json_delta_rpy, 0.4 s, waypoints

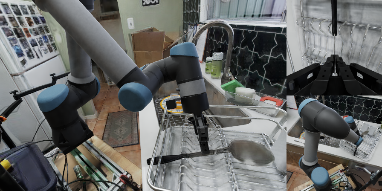R 195 -518 337, -29 -39 -87, 77 45 -46, 4. Camera -121 -622 692, 62 63 -47, 66 -74 -13

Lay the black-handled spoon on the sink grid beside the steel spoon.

{"arm": {"position": {"x": 35.3, "y": -50.2, "z": 43.8}, "rotation": {"roll": -5.2, "pitch": -3.5, "yaw": 0.5}, "grip": 0.00}}
